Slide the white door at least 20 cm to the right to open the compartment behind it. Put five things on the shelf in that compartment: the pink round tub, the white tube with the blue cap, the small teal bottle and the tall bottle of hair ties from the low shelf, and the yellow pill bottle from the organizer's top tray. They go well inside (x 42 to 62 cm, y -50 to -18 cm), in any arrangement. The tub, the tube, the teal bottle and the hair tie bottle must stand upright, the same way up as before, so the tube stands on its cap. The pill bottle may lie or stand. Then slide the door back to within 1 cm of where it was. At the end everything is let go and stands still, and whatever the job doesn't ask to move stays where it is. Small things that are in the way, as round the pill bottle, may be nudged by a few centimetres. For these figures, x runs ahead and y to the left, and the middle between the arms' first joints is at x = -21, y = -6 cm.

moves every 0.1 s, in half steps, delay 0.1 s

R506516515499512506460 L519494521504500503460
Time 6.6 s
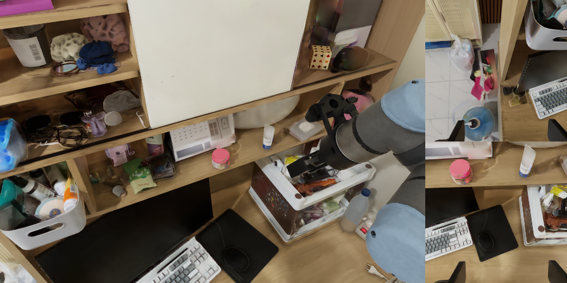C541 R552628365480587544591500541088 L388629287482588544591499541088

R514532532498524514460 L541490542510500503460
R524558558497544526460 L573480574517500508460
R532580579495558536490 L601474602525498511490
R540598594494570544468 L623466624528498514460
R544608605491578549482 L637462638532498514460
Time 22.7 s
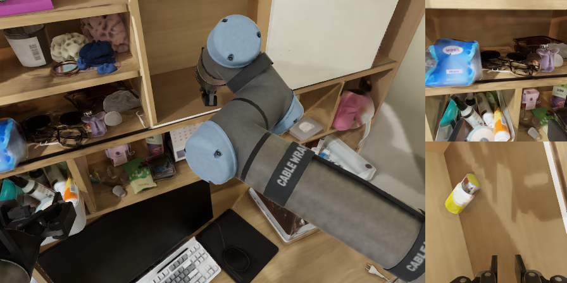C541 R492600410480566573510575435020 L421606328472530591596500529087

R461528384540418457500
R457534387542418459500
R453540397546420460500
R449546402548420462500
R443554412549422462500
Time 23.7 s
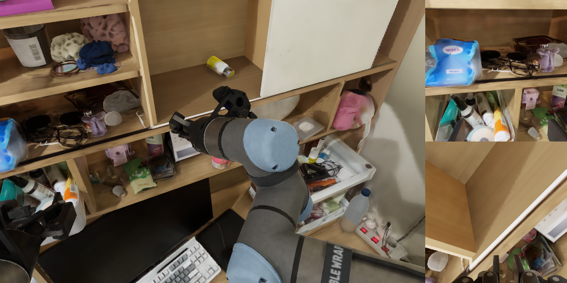C541 R476615381443547567570570510019 L421606328472530591596500529087

R407594473564426472500
R401600483566428475500
R394606494570430477500
R389610501571430481500
R384616511573432484500
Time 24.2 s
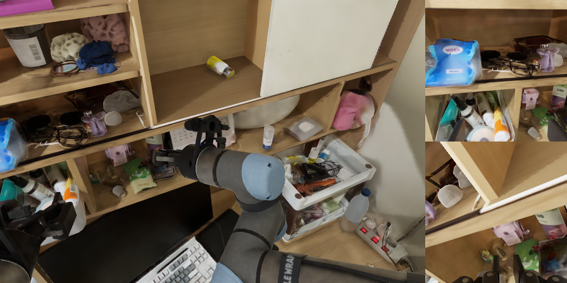C541 R464627377427538557567551553019 L421606328472530591596500529087

R379620516575432486500
R376620524572434488500
R373616529572436490500
R383600531559448494500
R393582532547458496500
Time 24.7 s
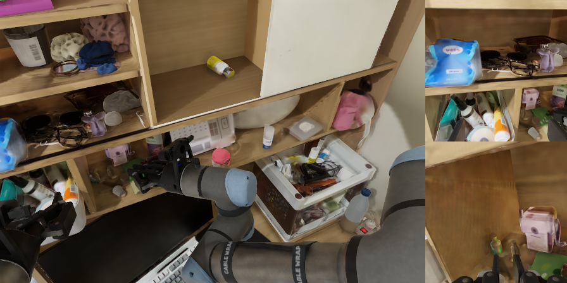C541 R443646379411525538542517589019 L421606328472530591596500529087

R424556524531474498500
R449534515518484498500
R472518510510492499500
R485508506506496501500
R494502503
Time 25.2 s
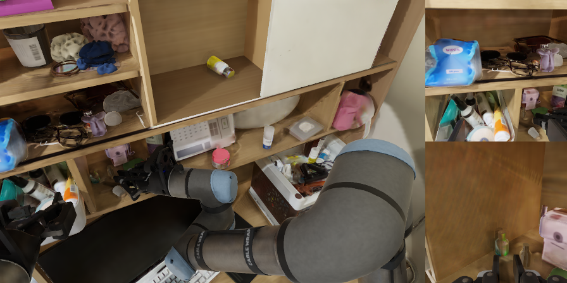C541 R432655383407522528529501596019 L421606328472530591596500529087

R496500501
hold
hold
hold
hold
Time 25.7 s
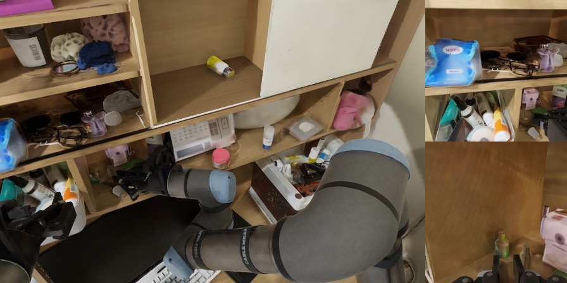C541 R432655383406521528529500596019 L421606328472530591596500529087

hold
R471494506501494506500
R440488510503488510500
R417490519501480508500
R404494525500474502500
R414502527499476496500
R426508524499478492500
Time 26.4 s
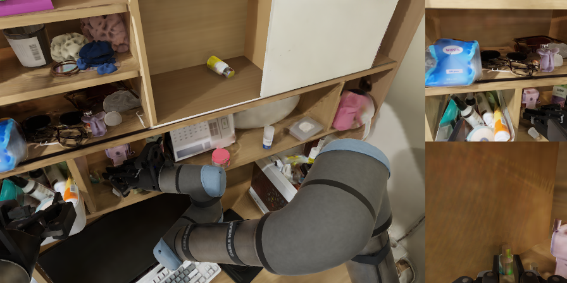C541 R423654385404517521522500598019 L421606328472530591596500529087

R443510521499484494500
R456510514499490494500
R468508510499494496500
R477506507
R485504504
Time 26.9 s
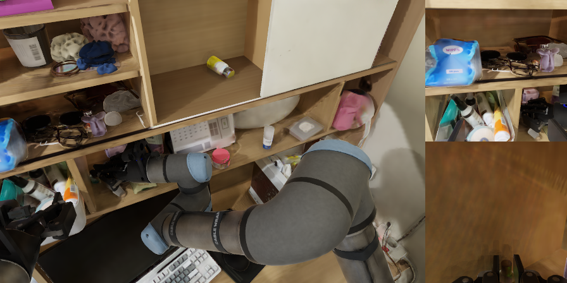C541 R414655388403520514514500599019 L421606328472530591596500529087

R492504503
R494502501500498500481
R496502499500498500481
R500494498500500500481
R502488498
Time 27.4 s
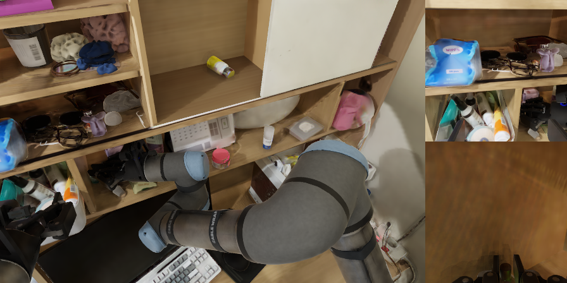C541 R413655388403521513513500599015 L421606328472530591596500529087

R508486497501506504488
R515484496501508506488
R523486493503514510488
R532490490502518512490
R527492492503516510490
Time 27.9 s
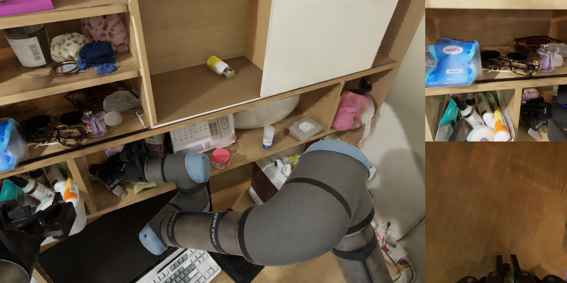C541 R414654388403519516516500599012 L421606328472530591596500529087

R521494493501512508490
R515496496501508506490
R508496497
R506496499
R504496499
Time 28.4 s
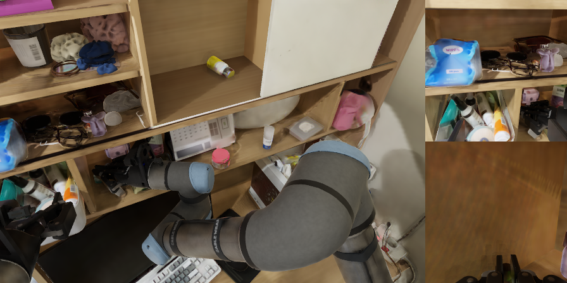C541 R417654387403515521522500598012 L421606328472530591596500529087

R504496501
hold
hold
hold
hold
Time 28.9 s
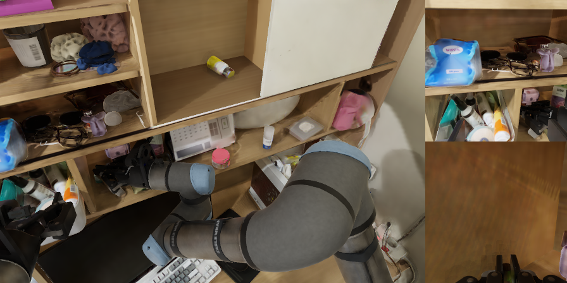C541 R417653387404514522522500597012 L421606328472530591596500529087

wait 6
R519490480500512502490
R538478461501526506490
R575446435501540504490
R606418417500548502490
R633390415500548500490
R651372415498544498490
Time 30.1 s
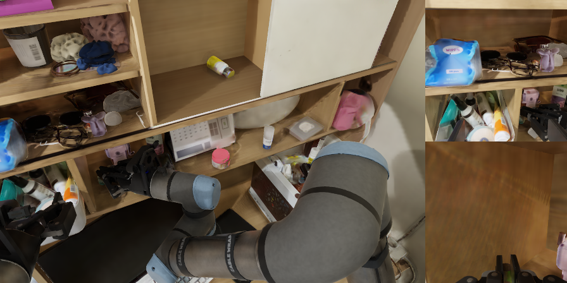C541 R424647380407513535535500594012 L421606328472530591596500529087

R659360427498540498490
R664350437498536498490
R661342459498532498490
R659334477498530498490
R650330508498530498490
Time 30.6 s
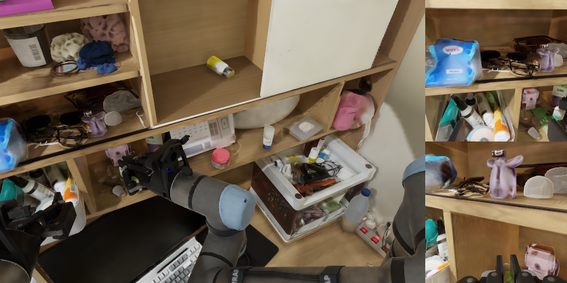C541 R447625370417514553554500584012 L421606328472530591596500529087

R645330534498530500490
R626348569500528500490
R608364599500528500490
R582398642500528500490
R561426676500528500490
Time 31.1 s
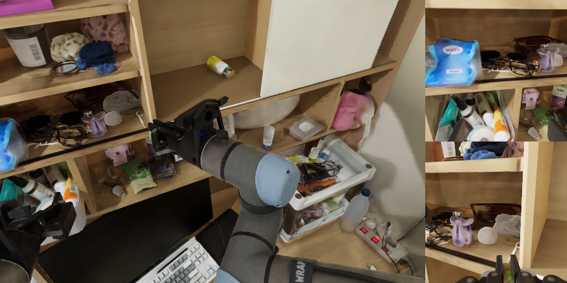C541 R466602377425515565566500575012 L421606328472530591596500529087

R535458701500526500490
R519482717500526500490
R507502703498522498490
R499514686495520495490
R496520651493516495490
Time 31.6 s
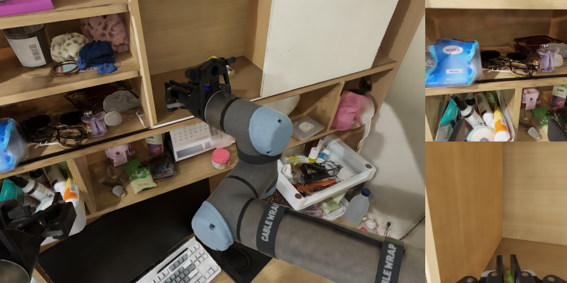C541 R472595405435515574575500566012 L421606328472530591596500529087

R494524620491512493490
R495526584493508495490
R494528558495506495490
R497528534496504497490
R497526520
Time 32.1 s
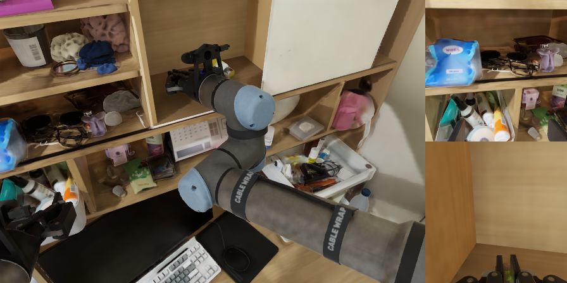C541 R471598422440520578579500561012 L421606328472530591596500529087

R499518510
R499512506
R500508502500500500518
R500508502500500500518
R500506500500500500518
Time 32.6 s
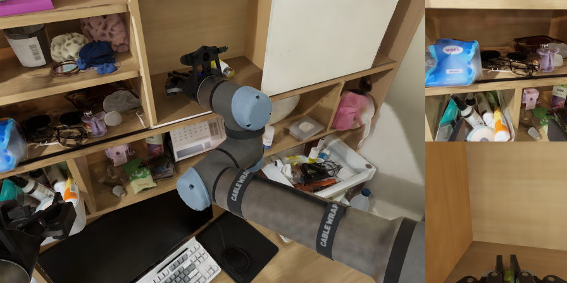C541 R471600424441521578580500561012 L421606328472530591596500529087

R500504500500500500518
R500504500500500500513
hold
hold
hold
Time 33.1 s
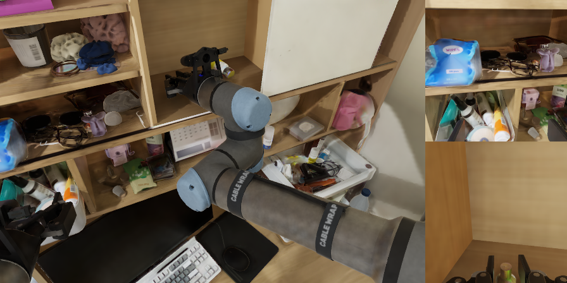C541 R471601424441520578580500561030 L421606328472530591596500529087

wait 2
R519494478
R536488456
R576488430499504496500
R611488410499508492500
R644500402497512490500
R669510400498516486500
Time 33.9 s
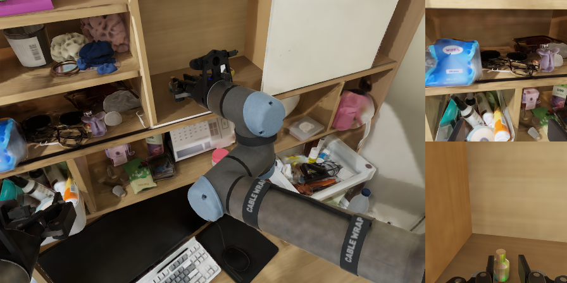C541 R478600417442522579580499560030 L421606328472530591596500529087

R682530408496518485500
R691544415496518485500
R690570435494516487520
R688590451493514489521
R677614475493510493520
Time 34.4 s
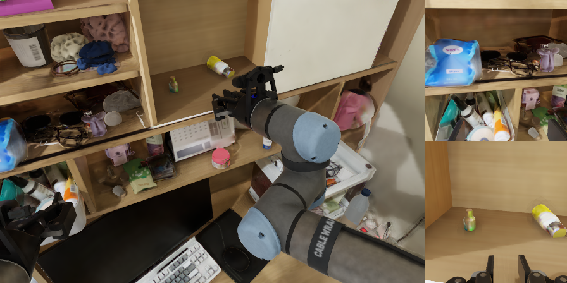C541 R502603405450526582584495553030 L421606328472530591596500529087

R667632492492506497520
R654646509492502501509
R646656522492500503500
R637662531492498503500
R632668538491498505500
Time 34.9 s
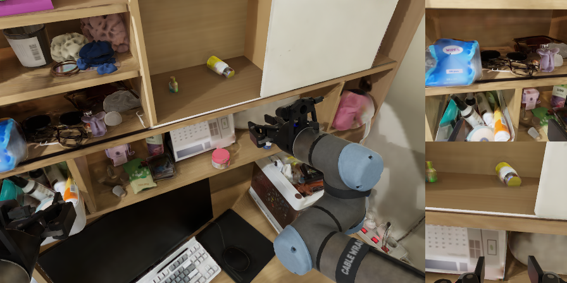C541 R530624403454531583586495550050 L421606328472530591596500529087

R620660540491496505500
R609652541491496505500
R579624543494498503500
R552600545
R529566536
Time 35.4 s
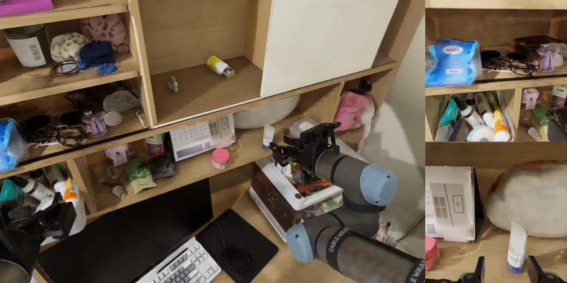C541 R546648410452534581586499552050 L421606328472530591596500529087

R515540524
R506520515
R503508508
R501502504
hold
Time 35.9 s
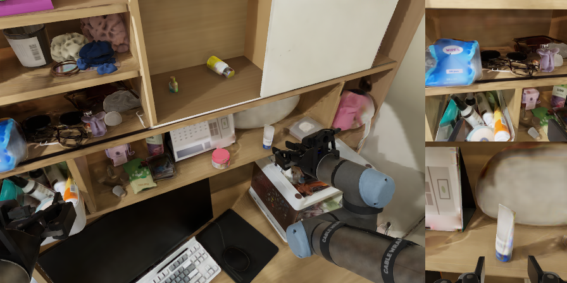C541 R549654413452535580586500552050 L421606328472530591596500529087

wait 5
R485510524
R469522548
R459530565
R454532574
R459528567
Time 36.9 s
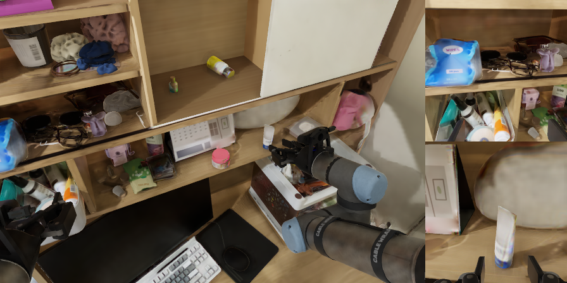C541 R547656418452534580586500552050 L421606328472530591596500529087

R464524558
R472518545
R479514534
R487510522
R492508513
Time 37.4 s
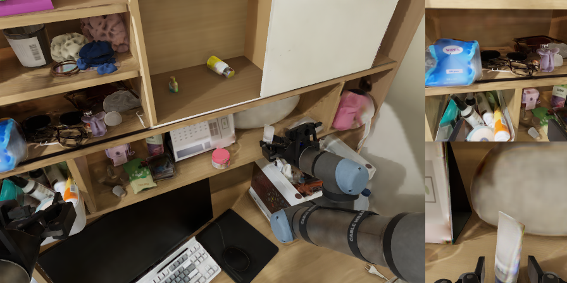C541 R542659426452534580586500552050 L421606328472530591596500529087

R495504507500500502460
R497502504500500502460
R498490500500500500460
R498480498
R499470490500500500461
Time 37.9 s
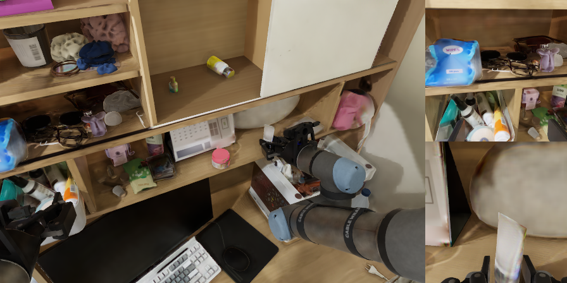C541 R541659427451534580586500552032 L421606328472530591596500529087

R498462484500500500474
R498468484500500500475
R500478488500500500475
R499488492
R501496494
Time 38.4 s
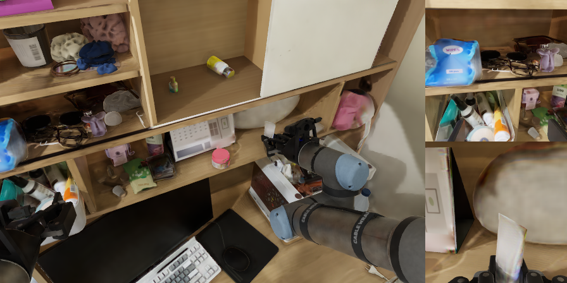C541 R540655426451534580586500552026 L421606328472530591596500529087

hold
hold
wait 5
R496476481
R495454461
R487414430
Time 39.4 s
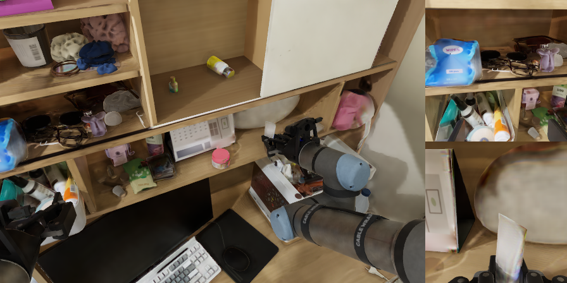C541 R540654425451534580586500552026 L421606328472530591596500529087

R483382405
R472352393
R464332390
R451318403
R439308415
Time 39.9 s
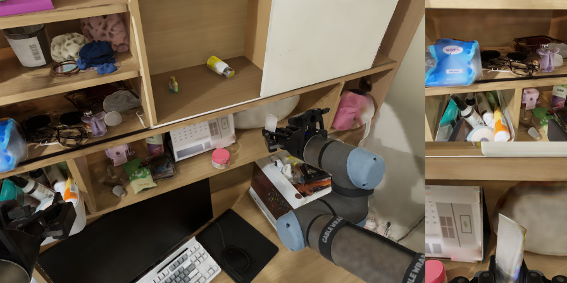C541 R537636412451534580586500552025 L421606328472530591596500529087

R421308439
R407312459
R390340495
R375366526
R358404564
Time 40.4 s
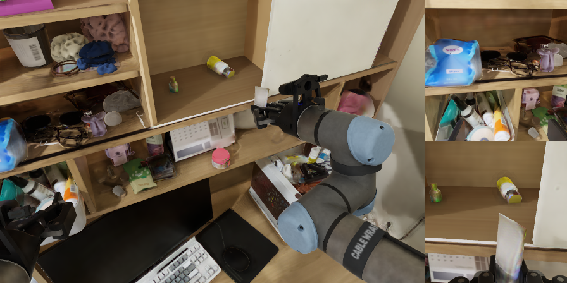C541 R525609404451534580586500552025 L421606328472530591596500529087

R344436594
R339468618
R337490631
R354506626
R372514614
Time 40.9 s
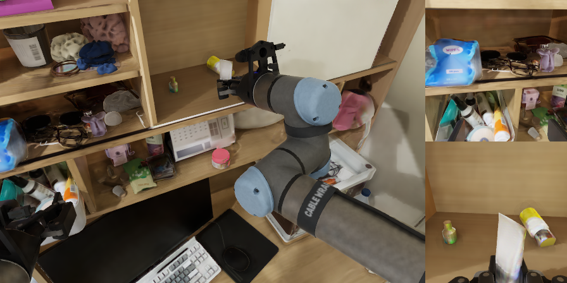C541 R502600417452535580586500552025 L421606328472530591596500529087

R399520593
R419522574
R445524551
R461524535
R477522521
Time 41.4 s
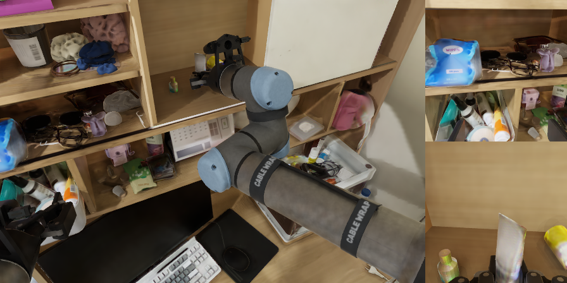C541 R488603431452535580586500552025 L421606328472530591596500529087

R486520512
R493514507
R496508503
R498506502500500500524
R498504502500500500524
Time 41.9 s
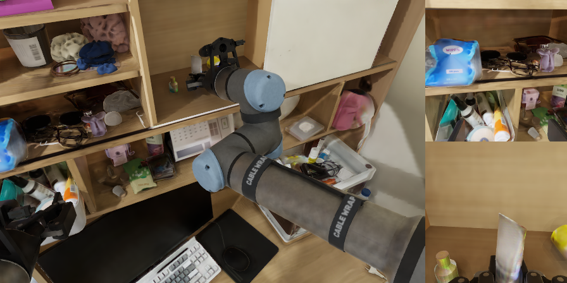C541 R485605433451534580586500552025 L421606328472530591596500529087

R500504502500500500524
R500504502500500500524
R500502502500500500521
R500502502500500500505
hold
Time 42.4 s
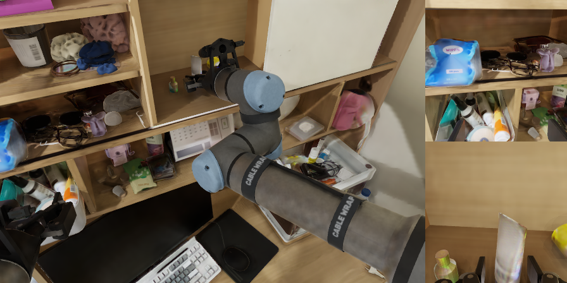C541 R485606433451534580586500552049 L421606328472530591596500529087

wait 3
R514488474
R529478447
R538474398504502501500
R544474357506504503500
R536486321510508503500
R527498298514510504500
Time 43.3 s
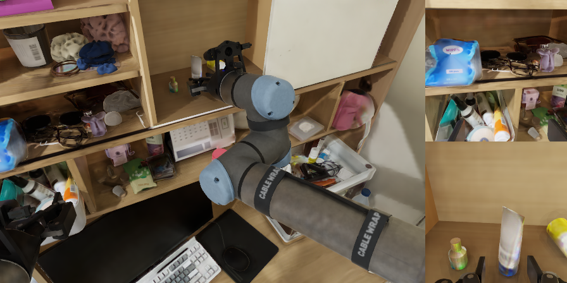C541 R489603423452533581586499551049 L421606328472530591596500529087

R511522300518512504500
R498544308520512505500
R473580341523512507506
R453610371525514507506
R426638419527516510506
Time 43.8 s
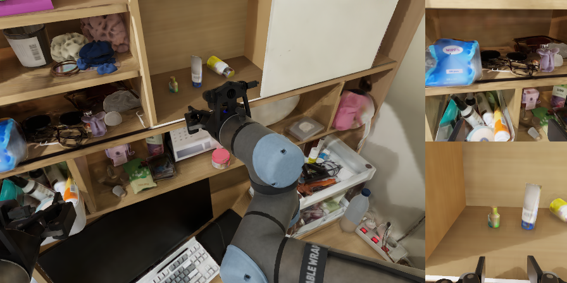C541 R489607395456525586589497546049 L421606328472530591596500529087

R405656459527518512506
R387664501524520513500
R377666532524520515500
R373660556520522515500
R371652571520522515500
